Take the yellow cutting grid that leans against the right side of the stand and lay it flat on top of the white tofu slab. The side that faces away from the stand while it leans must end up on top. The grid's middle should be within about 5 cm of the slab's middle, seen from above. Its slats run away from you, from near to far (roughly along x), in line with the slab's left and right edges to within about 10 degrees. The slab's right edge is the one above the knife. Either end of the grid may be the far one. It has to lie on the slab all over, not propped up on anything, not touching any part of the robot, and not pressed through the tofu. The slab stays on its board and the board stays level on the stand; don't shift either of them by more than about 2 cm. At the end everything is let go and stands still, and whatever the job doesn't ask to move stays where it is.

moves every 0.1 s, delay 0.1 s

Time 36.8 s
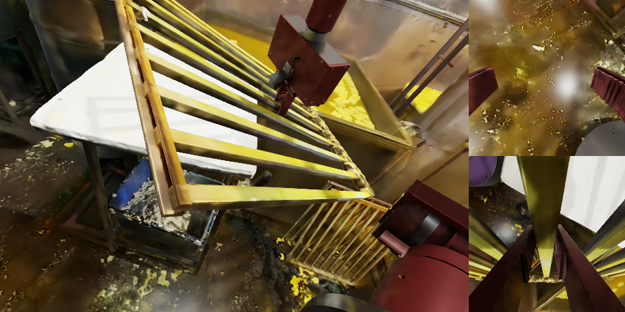C545 R548570357507599515460489591017e591464275 L377738233469587539579500561092e452650130 E459551

R456488525508484492490e474503521
R458493529507483493490e478504529
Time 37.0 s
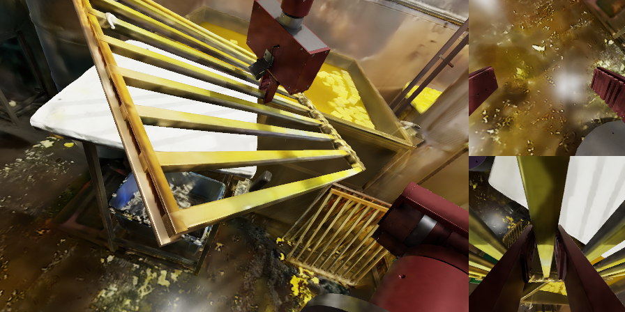C545 R535566363512596524445486583017e582465278 L377738233469587539579500561092e452650130 E459551

R459497532506482493490
R461502534505483493490
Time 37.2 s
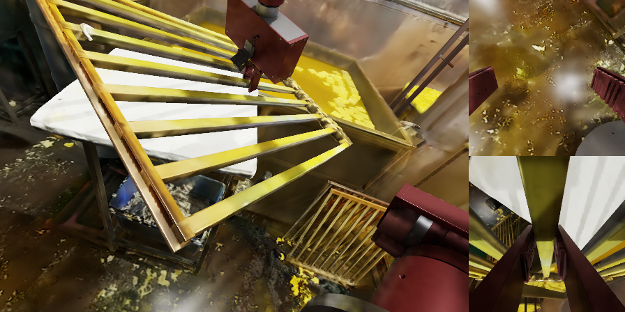C545 R527565369513595530434486574017e577466284 L377738233469587539579500561092e452650130 E459551

R461504537505483494490
R463508538504482494490e480512538
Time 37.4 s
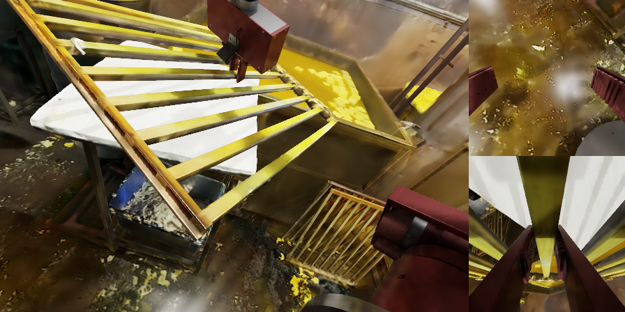C545 R521565375514593534427487568017e572467288 L377738233469587539579500561092e452650130 E459551

R464510539504483494490e482514541
R464512539504483494490
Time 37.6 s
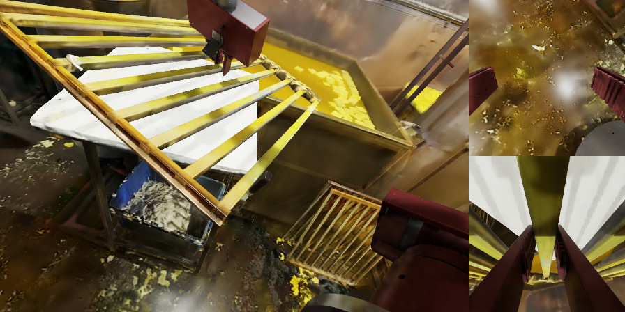C545 R510567384513591540416489553017e566471297 L377738233469587539579500561092e452650130 E459551

R464513539504483494490
R466517538504483494490
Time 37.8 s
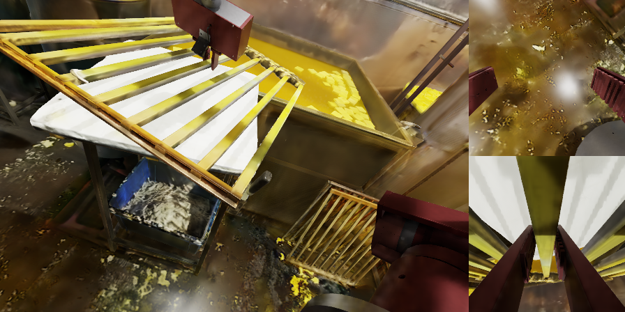C545 R503570393511589543410491542017e562474304 L377738233469587539579500561092e452650130 E459551

R467519538503483494490
R468522535503484494490e481525534
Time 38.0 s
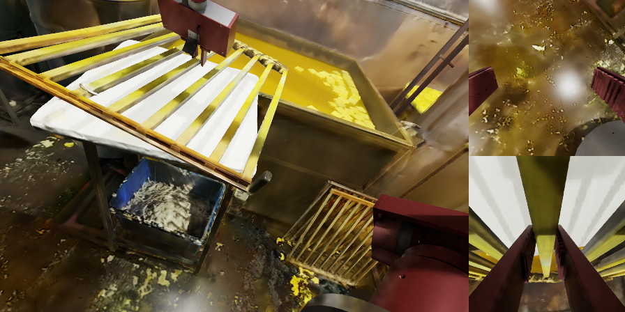C545 R495573401509588547405494529017e557479310 L377738233469587539579500561092e452650130 E459551

R471525532503486495490e483526532
R479526524502490496490
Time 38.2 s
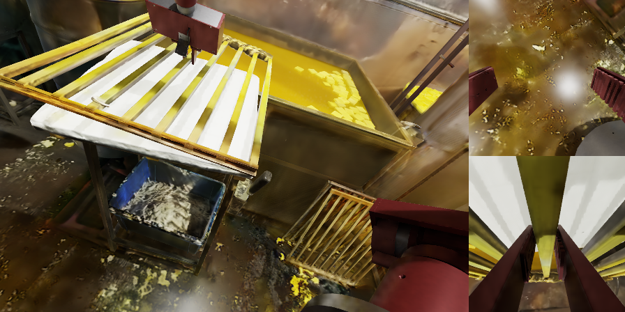C545 R489578408507586550402498518017e552484317 L377738233469587539579500561092e452650130 E459551

R485526516502492497490
R492520510501496499490
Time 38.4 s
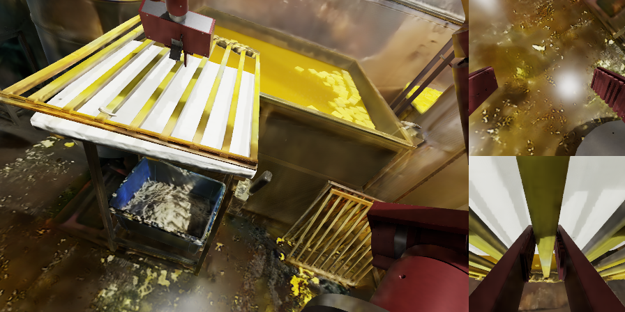C545 R485582412505586551401499511017e550487321 L377738233469587539579500561092e452650130 E459551

R497515505
R499507502
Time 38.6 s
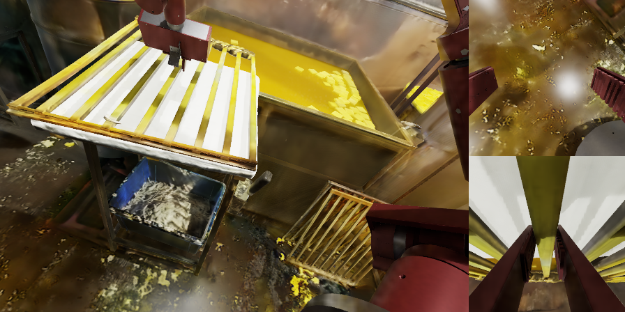C545 R483588414505586552400500508017e548490323 L377738233469587539579500561092e452650130 E459551

Re503502505
Re503501504
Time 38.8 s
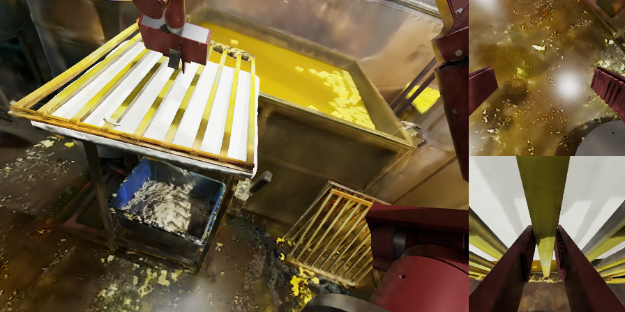C545 R483589414505586551400500509017e548490323 L377738233469587539579500561092e452650130 E459551

R500498502
hold
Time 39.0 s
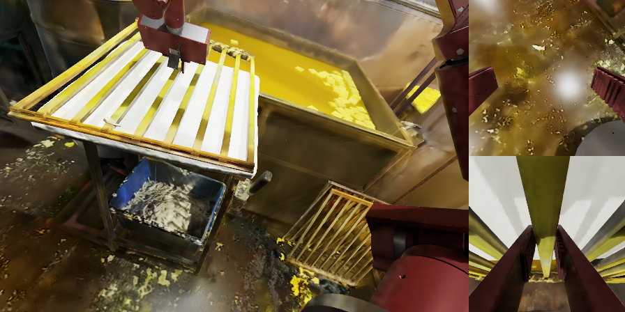C545 R483589414505585552400500508017e548491324 L377738233469587539579500561092e452650130 E459551

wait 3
R500503501
R500507501501500499490
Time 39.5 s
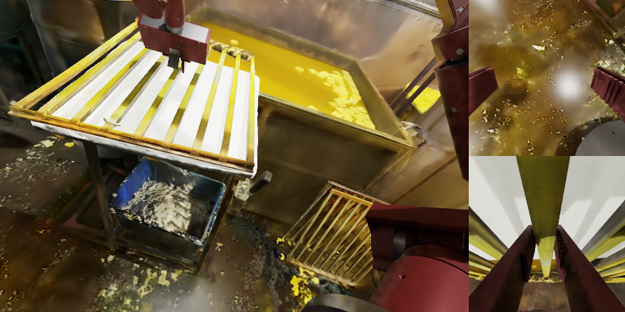C545 R483589414505585552400500508017e548491324 L377738233469587539579500561092e452650130 E459551

R500513504502500499490
R500516507
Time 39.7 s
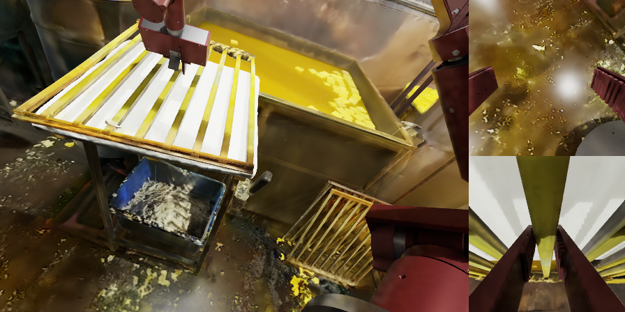C545 R484590415505585552400501509017e548491325 L377738233469587539579500561092e452650130 E459551

R500516505502500500490
R500514503
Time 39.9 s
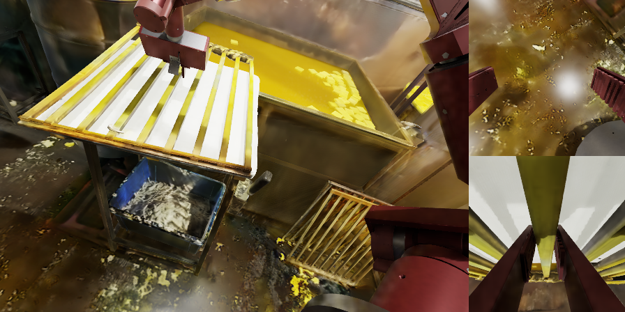C545 R483594416505584554400501509017e546493325 L377738233469587539579500561092e452650130 E459551

R500510501e502506509
R500509501e504506510
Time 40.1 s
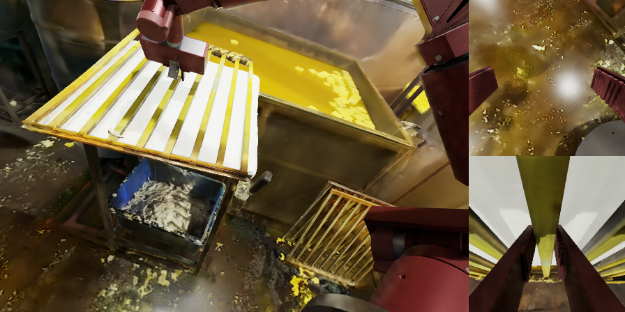C545 R483597417505584554400500509017e545493325 L377738233469587539579500561092e452650130 E459551

R500506501
R500504500
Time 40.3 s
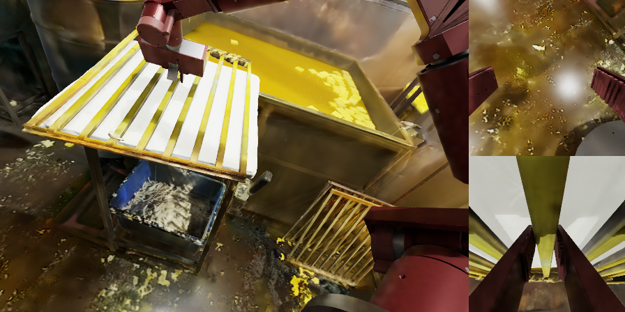C545 R483599417505584555400500508017e546495328 L377738233469587539579500561092e452650130 E459551

hold
hold
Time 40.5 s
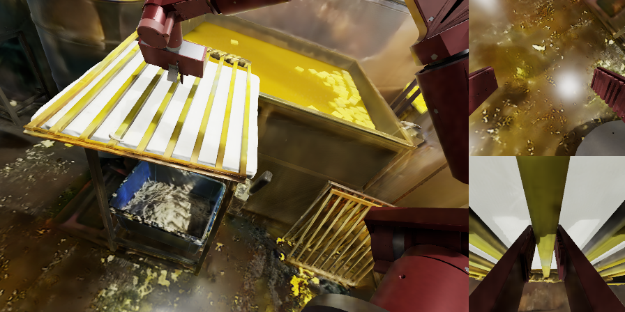C545 R483600417505584555400500508017e546495328 L377738233469587539579500561092e452650130 E459551

hold
hold
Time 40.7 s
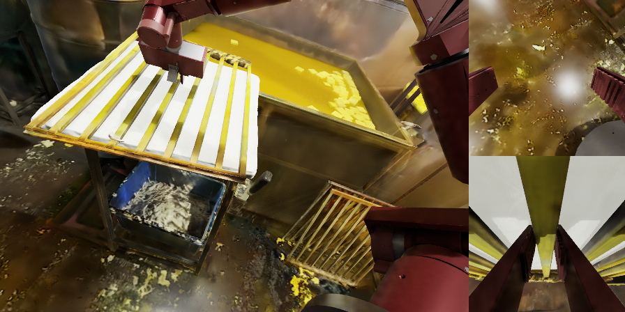C545 R483600417505584555400500509017e546495328 L377738233469587539579500561092e452650130 E459551

R500499500500500500527
R500499500500500500527
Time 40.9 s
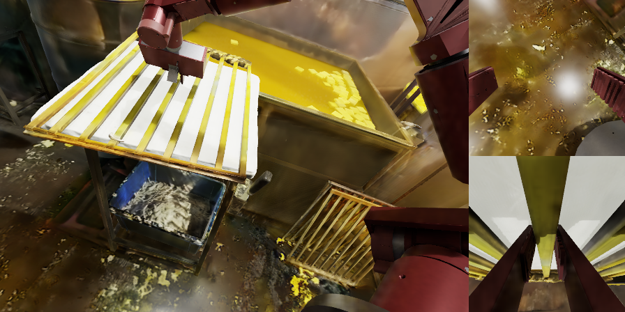C545 R483599417505583555400500508022e546495328 L377738233469587539579500561092e452650130 E459551

R500500500500500500514
hold
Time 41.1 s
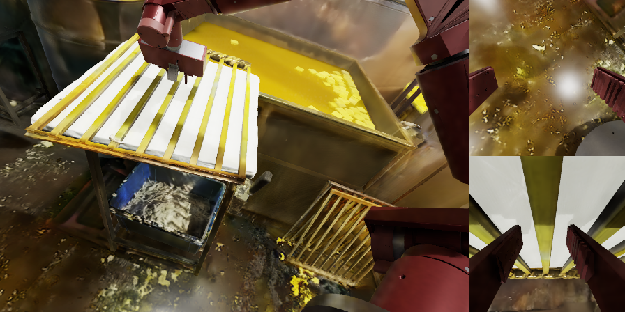C545 R483599417505583555400500508043e546495328 L377738233469587539579500561092e452650130 E459551

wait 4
R500494498
R500488496
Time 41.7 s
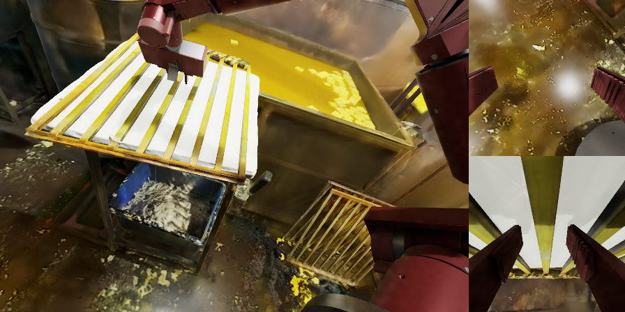C545 R483599417505583555400500508043e546495328 L377738233469587539579500561092e452650130 E459551

R499475492
R499464488
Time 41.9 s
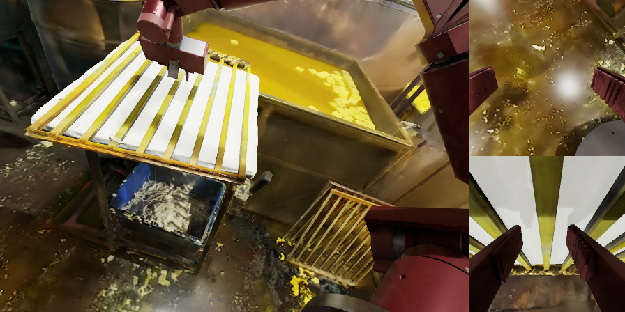C545 R483596417505583556400501508043e546494327 L377738233469587539579500561092e452650130 E459551

R498456486
R498454485
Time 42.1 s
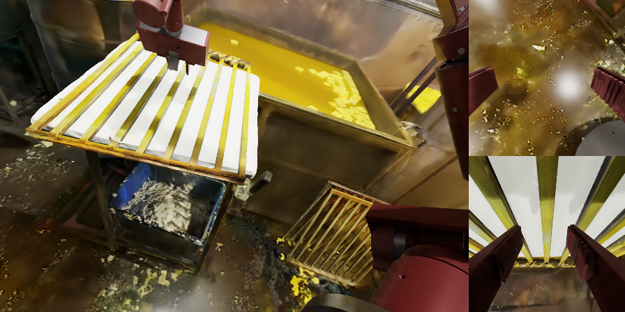C545 R483587414505583555400501508043e549490324 L377738233469587539579500561092e452650130 E459551

R498460488e512488492
R498467490e511492495
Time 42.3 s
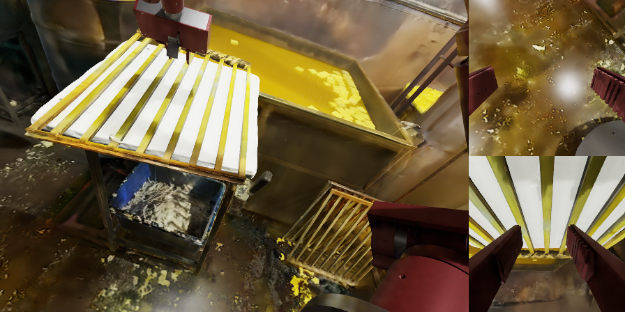C545 R482578410505583555400501508043e551487321 L377738233469587539579500561092e452650130 E459551

R499478493
R500487495
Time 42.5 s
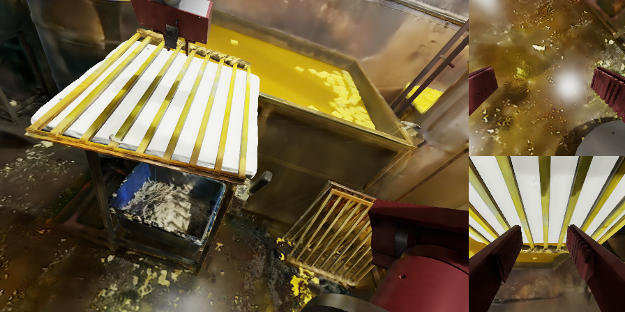C545 R482573409505583555400501508043e553486320 L377738233469587539579500561092e452650130 E459551

R500494498
R500498499
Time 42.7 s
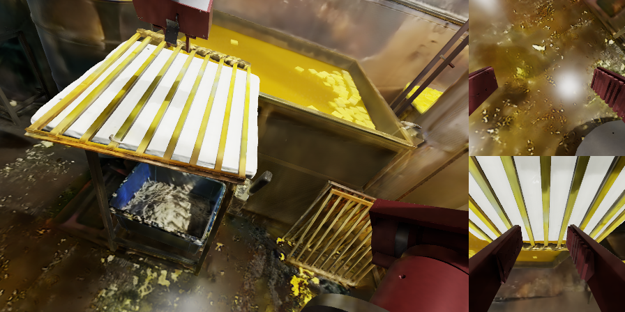C545 R482569408505583556400501508043e554485319 L377738233469587539579500561092e452650130 E459551

hold
hold
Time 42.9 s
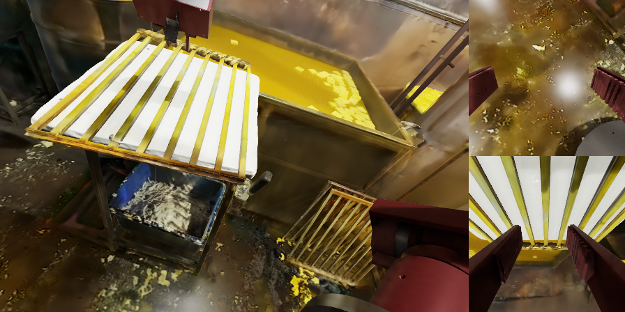C545 R482569408505583556400500508043e554484319 L377738233469587539579500561092e452650130 E459551

hold
hold
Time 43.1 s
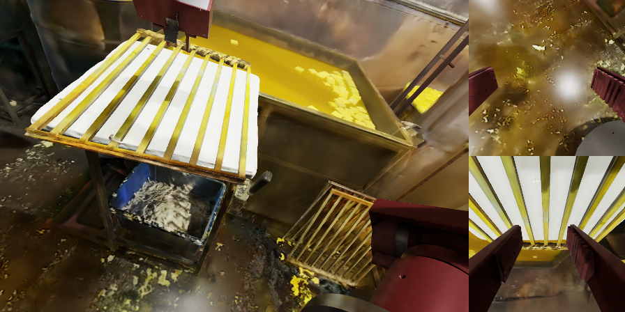C545 R482569408505583556400500508043e554484319 L377738233469587539579500561092e452650130 E459551

hold
hold
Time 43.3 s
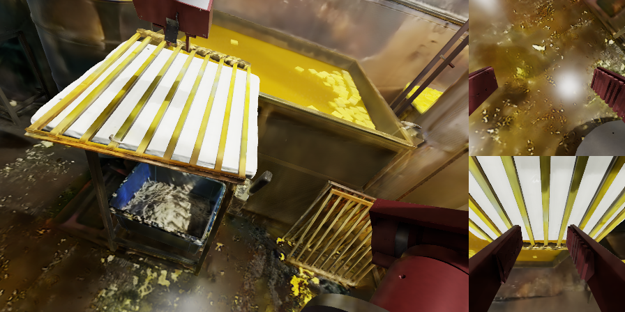C545 R482569408505583556400500508043e554484319 L377738233469587539579500561092e452650130 E459551

hold
hold
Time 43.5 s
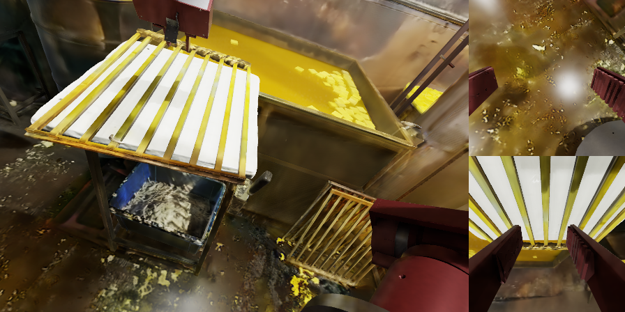C545 R482569408505583556400500508043e554484319 L377738233469587539579500561092e452650130 E459551

hold
hold
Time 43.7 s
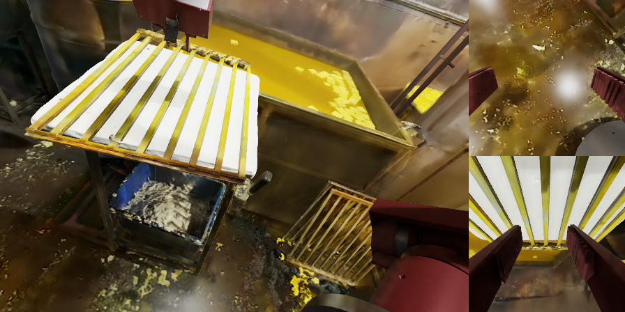C545 R482569408505583556400500508043e554484319 L377738233469587539579500561092e452650130 E459551

hold
hold
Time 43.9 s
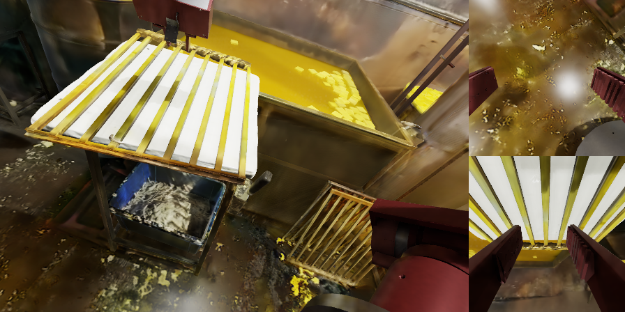C545 R482569408505583556400500508043e554484319 L377738233469587539579500561092e452650130 E459551

done
